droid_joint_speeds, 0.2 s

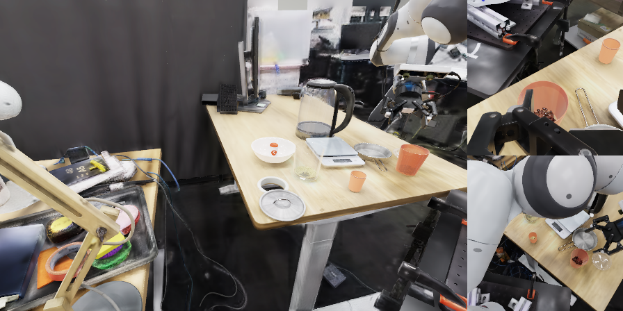R joints -17 66 -52 -76 45 58 -10, 348 -322 146, -34 79 -51, 91 41 2, 88. Camera 216 540 411, 65 -59 -48, -67 -74 -1

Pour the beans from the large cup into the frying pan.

[-0.12, 0.16, 0.04, 0.23, -0.05, -0.10, -0.05, 0.00]
